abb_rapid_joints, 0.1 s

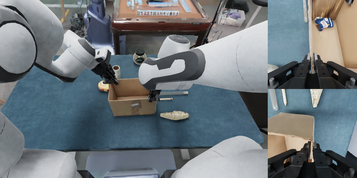R joints 26 -21 -9 -161 12 142 52, 346 -112 169, -2 18 -98, -100 -4 1, 5. L joints -3 5 -8 -138 -54 134 79, 468 62 153, -3 -60 -80, -100 5 0, 6. Camera -85 -18 779, 62 -2 -78, -1 -100 2
T_ROB_R: MoveAbsJ [26.0,-20.8,-8.8,-160.9,11.6,142.0,51.6], vmax, fine, tool0;
T_ROB_R: g_MoveTo 5.1;
T_ROB_L: MoveAbsJ [-2.6,5.3,-7.9,-137.8,-53.6,134.1,78.7], vmax, fine, tool0;
T_ROB_L: g_MoveTo 5.7;

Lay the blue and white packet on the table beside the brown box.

T_ROB_R: MoveAbsJ [23.7,-22.7,-2.2,-155.9,3.7,132.6,62.2], vmax, fine, tool0;
T_ROB_R: g_MoveTo 0.0;
T_ROB_L: MoveAbsJ [0.1,6.0,-6.5,-137.0,-59.0,127.4,85.3], vmax, fine, tool0;
T_ROB_L: g_MoveTo 0.0;
